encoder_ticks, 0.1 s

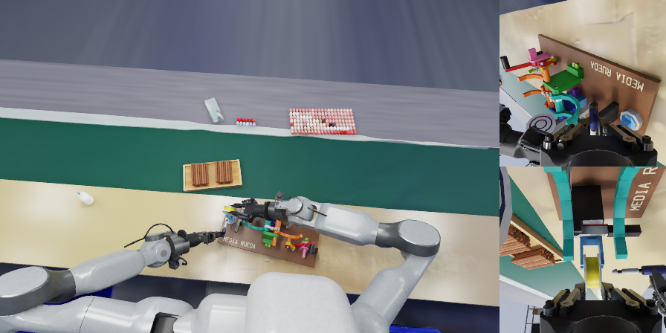R joints 22 46 -79 109 -107 13 8, 411 131 165, 15 84 -53, -98 18 2, 24. L joints 78 16 -3 -132 58 -3 -8, 318 153 146, 38 -69 -61, 13 69 -71, 14. Camera 69 37 1256, 44 2 -90, 8 -100 1
2298,2576,1155,3290,836,2197,2138,24,2936,2228,2009,540,2707,2016,1954,14

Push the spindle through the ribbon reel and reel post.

2298,2576,1155,3290,836,2197,2138,0,2942,2213,1981,554,2700,1982,1963,0
